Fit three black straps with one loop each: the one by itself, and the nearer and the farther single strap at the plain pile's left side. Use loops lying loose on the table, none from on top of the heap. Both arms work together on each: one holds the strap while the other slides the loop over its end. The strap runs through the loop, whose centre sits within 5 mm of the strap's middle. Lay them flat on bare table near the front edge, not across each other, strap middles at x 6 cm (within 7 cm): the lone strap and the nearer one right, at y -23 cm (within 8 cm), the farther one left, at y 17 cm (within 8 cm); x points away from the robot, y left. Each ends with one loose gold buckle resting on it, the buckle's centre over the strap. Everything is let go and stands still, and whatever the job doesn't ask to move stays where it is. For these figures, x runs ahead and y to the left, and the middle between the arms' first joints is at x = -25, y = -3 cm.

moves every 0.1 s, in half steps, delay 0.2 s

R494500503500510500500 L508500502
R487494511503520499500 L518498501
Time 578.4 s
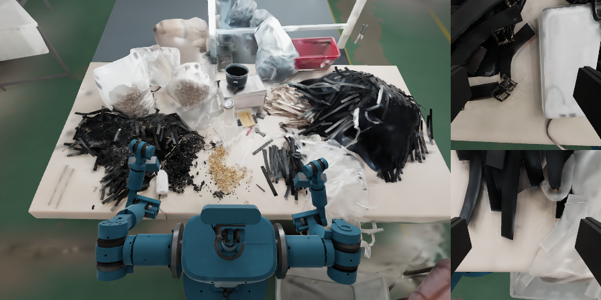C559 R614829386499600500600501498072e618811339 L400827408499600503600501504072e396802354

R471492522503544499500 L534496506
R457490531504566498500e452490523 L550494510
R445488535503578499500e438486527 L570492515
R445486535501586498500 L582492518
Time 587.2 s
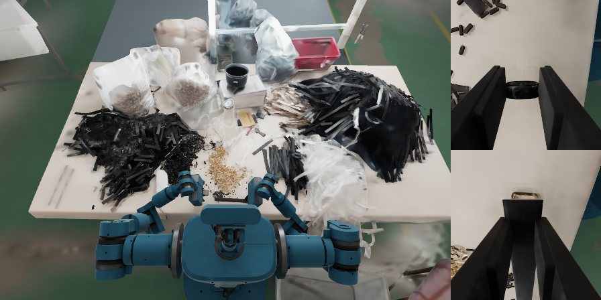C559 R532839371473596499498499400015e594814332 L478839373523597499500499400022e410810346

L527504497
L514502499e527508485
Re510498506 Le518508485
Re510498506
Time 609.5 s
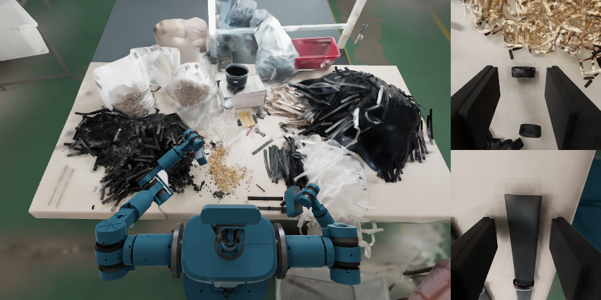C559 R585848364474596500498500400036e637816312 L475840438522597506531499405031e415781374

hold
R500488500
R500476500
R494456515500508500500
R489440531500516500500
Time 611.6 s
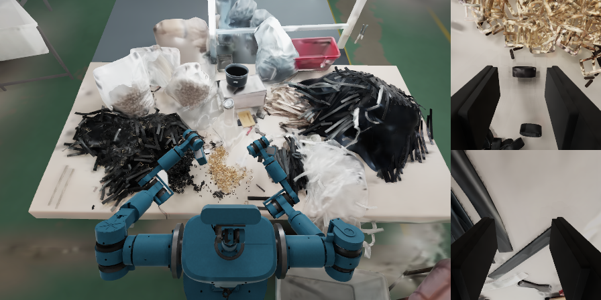C559 R556837450510596526405501533036e580785362 L475840438522597506531499405031e415780374

R485516538501522498500
R512510519503506495500
R502514501
R504502500
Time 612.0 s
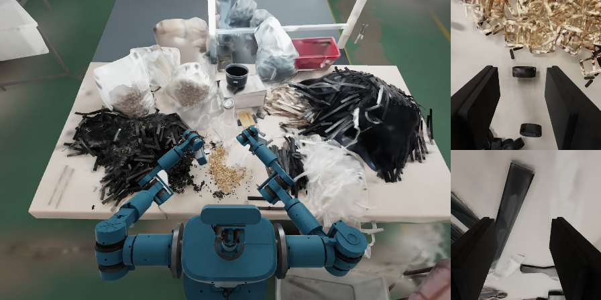C559 R551839460515596525413501550036e571766372 L475840438522597506531499405031e415780374

hold
hold
hold
hold
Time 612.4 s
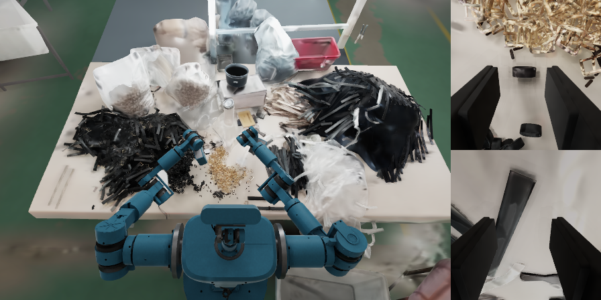C559 R551840460515596525413501550036e571766372 L475840438522597506531499405031e414781374

R504512498500506500500 L498512499502502501500
R506522494500512500500 L496524500
R508532493498512499500 L497530498500504500500
R508538493498510499500 L498532499
R508526498499506497500 L498526499
R503516499 L500518500
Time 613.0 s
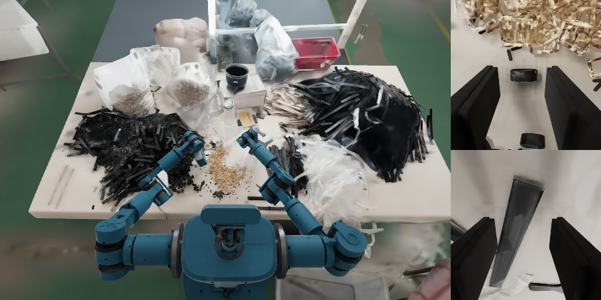C559 R553846459517596524418500557036e570765371 L475846438522597506529499404031e414782374

R501508503 L500512500
R502504501 L500510500
L500506500e491494504
Le491494504
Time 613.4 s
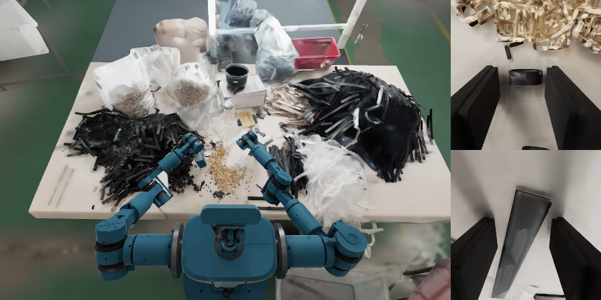C559 R554848459518595524418500558036e568764371 L474848438522597506529499404031e414783373

hold
hold
hold
R500502500500500500500
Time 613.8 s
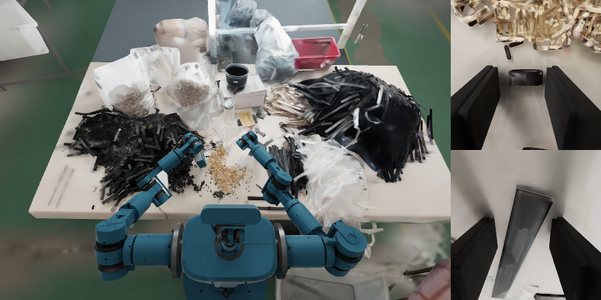C559 R554848459518595524418500558036e568764371 L474848438522597506529499404031e413782374

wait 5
R500502500
R499504502
hold
hold
hold
hold
R502502492500510500500
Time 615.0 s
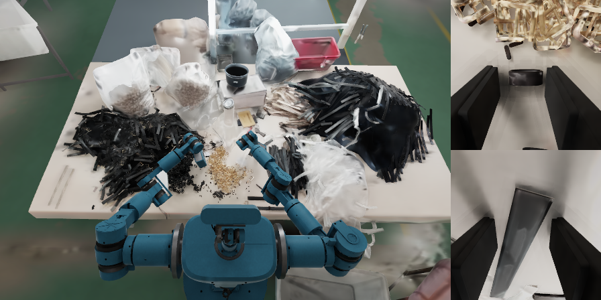C559 R553848459518595525418501557036e569765371 L474848438522597506529499404031e413782374

R507502483500520500500
R509502480501522503500e549528507
R513504482502520504500
R512504491502512501500
R506504497
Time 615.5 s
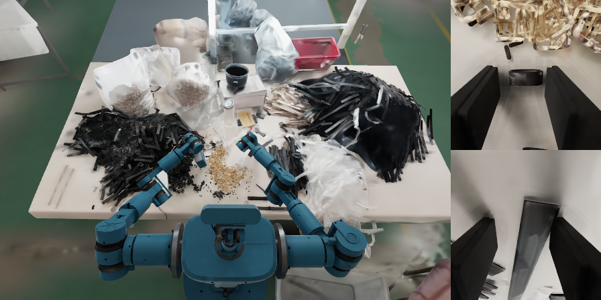C559 R555848456519595524428498569036e574768371 L474848438522597506529499404031e413782374

hold
hold
hold
R501500498500500500473 L500500500500500500484
R501500498500500500473 L498500499500500500484
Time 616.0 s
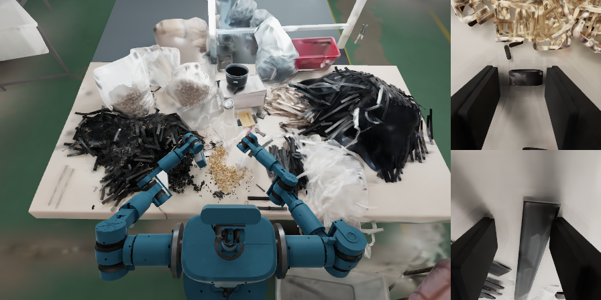C559 R555848456520595524428497570036e577770371 L474848438522597506529499404031e413782374

R500502500500500500485 L498502499500500500492
R501506498498500499495e499496502 L499500497500500500493
R502492497500500500495 L501498498500500500493
R503492499500500500495 L500496500500500500494
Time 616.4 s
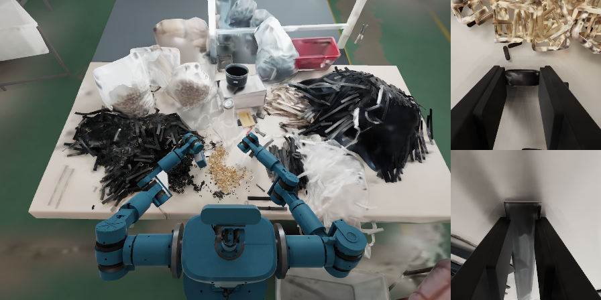C559 R556848455521595523429499570015e578770372 L474848438522597506529499404022e413782374

R503470499500500500504 L500472500500500500504
R500444500 L500448500500500500490
R486448469500472500500 L499446469500504500490
R474458437500444500500 L496454435500508500504e462518490
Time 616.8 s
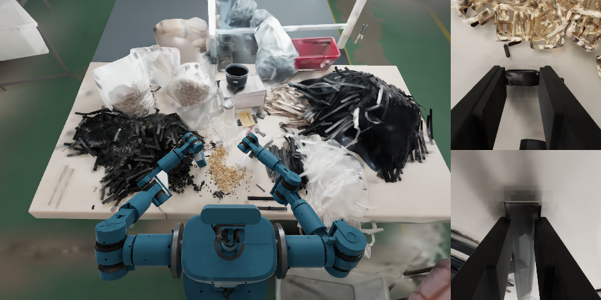C559 R555843453520596522428499570015e585772372 L474843437522597506529500404022e411783373

R468486408500422500500 L493480404500514500500e453544470
R461500392500408500500 L491500384500516500500
R459506384500406500500e568578449 L491508375500516500500
R458506385500406500500e551570448 L491508375500516500500
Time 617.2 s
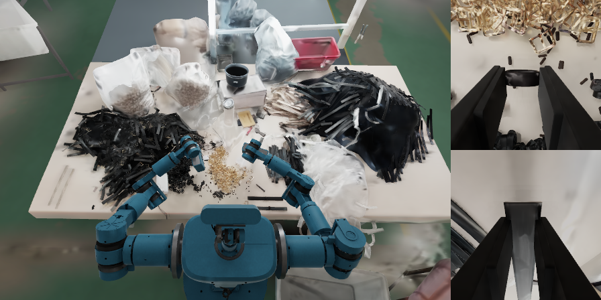C559 R546836436505595530402498521015e601781369 L473837418523597504521499402022e405788369

R452508382499406502500 L491508375500516500500e488566437
R459506384500406500500 L490508377500516500500e498568432
R459504384500406500500 L495508381498514499500
R459504384500406500500e522520478 L495506389498514499500
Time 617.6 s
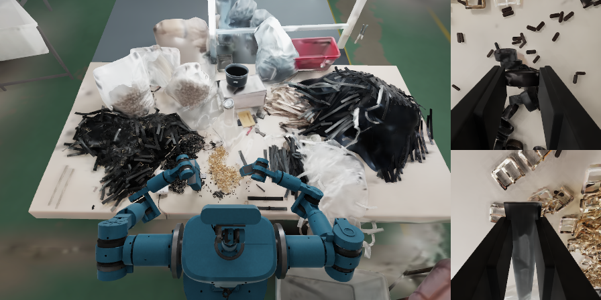C559 R536836410484595527414499450015e612791362 L471838392522597502509500400022e400800358

R459504386501408498500e507520481 L500504419500510500500e519544447
R455506382498408499500 L509504448500508500500e523528467
R462502402500422500500 L526506471
R469502422500436500500 L527504493
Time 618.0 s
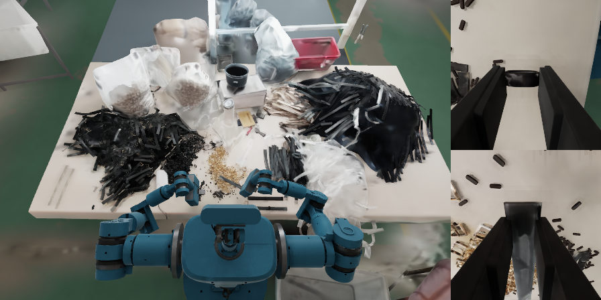C559 R527838383471595509469499405015e616794359 L472839374522598500502499400022e402808348

R476506449500464500500e479512492 L519502499e546520473
R483510474500488500500e478522483 L510502499e545524466
R488508484 L507502495
R496502495
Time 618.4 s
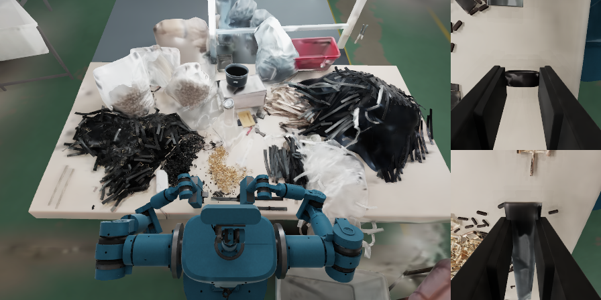C559 R522839372469595501499500400015e615794359 L476839373523597500501499400022e407810346

hold
hold
L505504499
L510506499
L514506499e532510481
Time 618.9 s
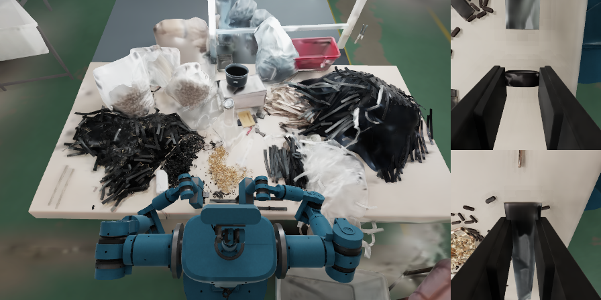C559 R522839371469595500499500400015e613795358 L476840373522597500501499400022e410812344

L519504499e540512479
L522502499
L516500500
L510500499
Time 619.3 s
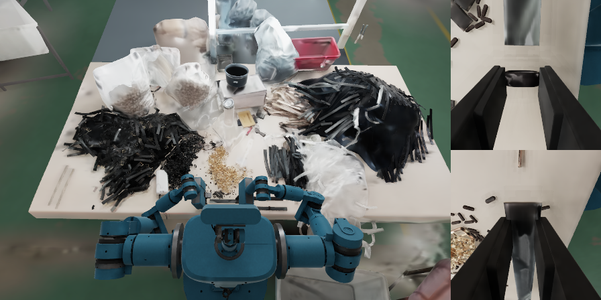C559 R522839371469595500499500400015e613795358 L479841373522597500501499400022e414813342

L503500499e511504493
Le508504493
hold
hold
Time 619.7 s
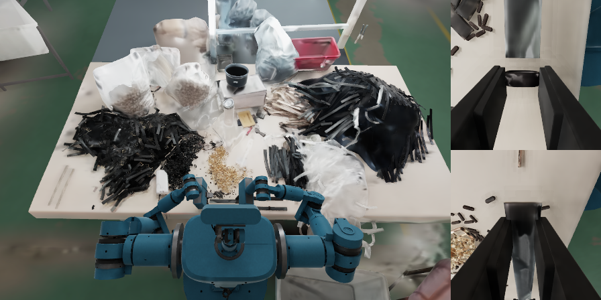C559 R522839371469595500499500400015e613795358 L481841373522597500501500400022e416813341

hold
L504498500
L509498501
L513498501
L514498499
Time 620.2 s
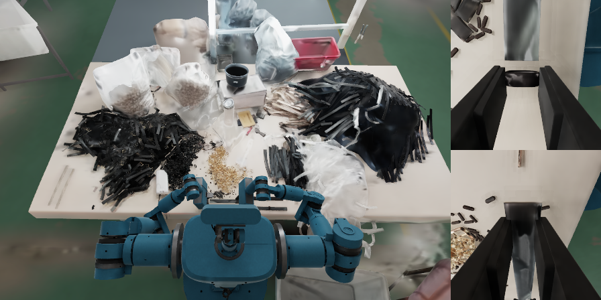C559 R522839371469595500499500400015e613795358 L481841373523597499501499400022e418813341

L514498499e522504490
L512500500e523504488
L514500499
L513500501
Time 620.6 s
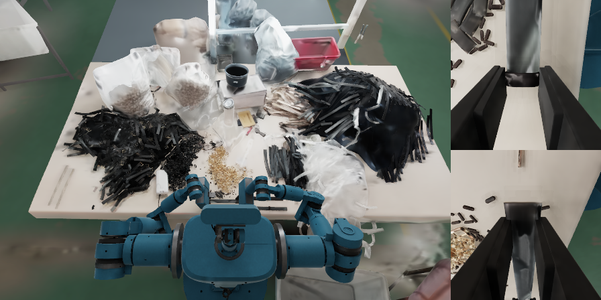C559 R522839371469595500499500400015e613795358 L484840373523597500501500400022e421813340

L519500499
L523500500
L542500499
L558500499
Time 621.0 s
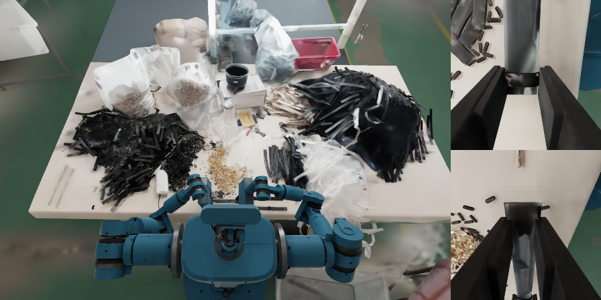C559 R522839371469595500499500400015e613795358 L488841373522597499501499400022e425813340

L560498500
L557498501
L542498499
L528500500
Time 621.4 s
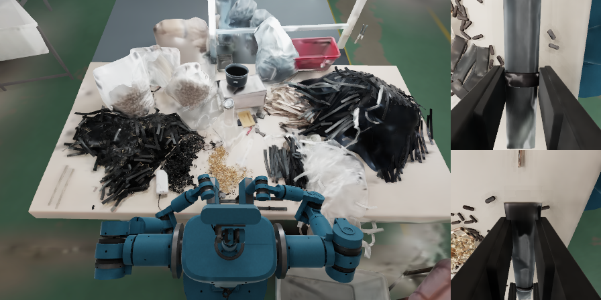C559 R522839371469595500500500400015e613795358 L500841373522597499501499400022e432811341

L521500500
L521500500
L512500500
hold
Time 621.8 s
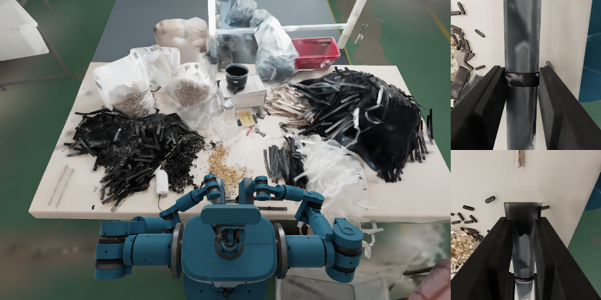C559 R522839371469595500500500400015e613795358 L505841373522597499501499400022e436809341

hold
hold
L500500500500500500514
L500498500500500500512
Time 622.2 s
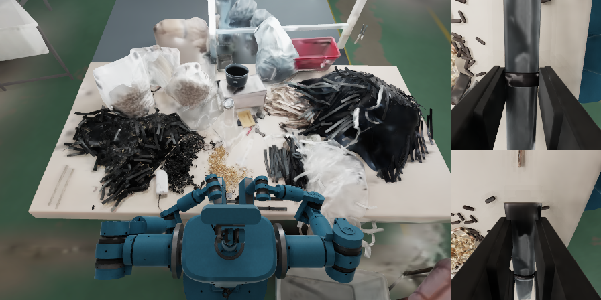C559 R522839371469595500500500400015e613795358 L506841373522597499501499400022e437809341

L498496499500500500505
L500492500
L494470503
L486450504
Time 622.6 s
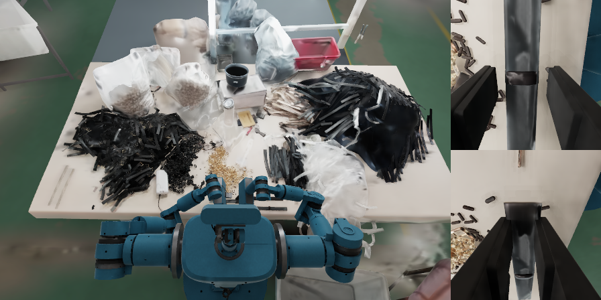C559 R522839371469595500500500400015e613795358 L505840373522598499501499400034e437808342

L460450521
L433458535e452484544
R497500501e491510492 L412464548e429482551
R494500499e486510492 L399466559
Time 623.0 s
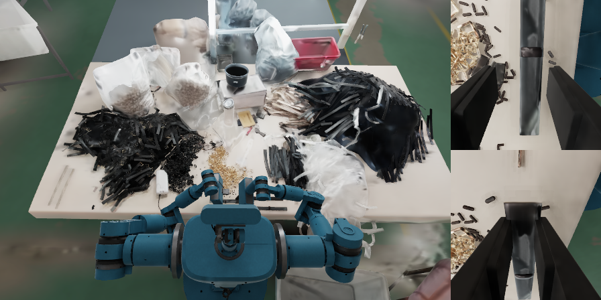C559 R522839371469595500500500400015e613795358 L498830377523597499501499400034e434806347

R468500495 L398470561500496500500
R448500498 L399470559500492500500
R422498494 L399472562500478500500e424480532
R405498493 L400476565500464500500e428482525
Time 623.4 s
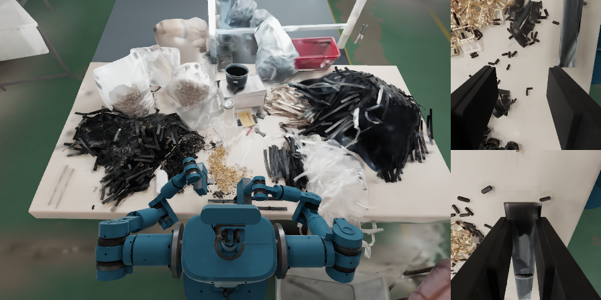C559 R516839370469595499500499400015e606796357 L476824389523597500504499400034e420802355

R397498494e399492495 L406482566502452501526
R397498494e400486493 L417488560502446501526
R408500491 L440492544500458500515
R421500493 L460494530500472500500
